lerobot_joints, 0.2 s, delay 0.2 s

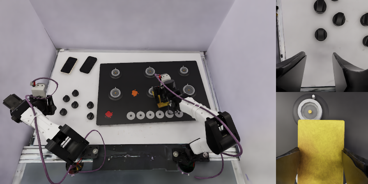R joints 27 83 46 -9 5 6, 326 -148 92, 65 23 -72, 34 -94 0, 69. L joints 59 63 52 -52 38 48, 192 462 172, 71 -1 -71, 1 -100 2, 46. Camera -166 5 992, 50 -1 -87, 3 -100 2
{"right_j1.pos": 27.0, "right_j2.pos": 83.4, "right_j3.pos": 45.7, "right_j4.pos": -8.8, "right_j5.pos": 5.3, "right_j6.pos": 5.9, "right_grip.pos": 81, "left_j1.pos": 59.1, "left_j2.pos": 63.3, "left_j3.pos": 52.5, "left_j4.pos": -51.8, "left_j5.pos": 37.7, "left_j6.pos": 48.3, "left_grip.pos": 53}

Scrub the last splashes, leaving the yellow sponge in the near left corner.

{"right_j1.pos": 33.5, "right_j2.pos": 92.6, "right_j3.pos": 56.1, "right_j4.pos": -6.8, "right_j5.pos": 9.0, "right_j6.pos": 8.5, "right_grip.pos": 33, "left_j1.pos": 59.1, "left_j2.pos": 63.3, "left_j3.pos": 52.5, "left_j4.pos": -51.8, "left_j5.pos": 37.7, "left_j6.pos": 48.3, "left_grip.pos": 54}
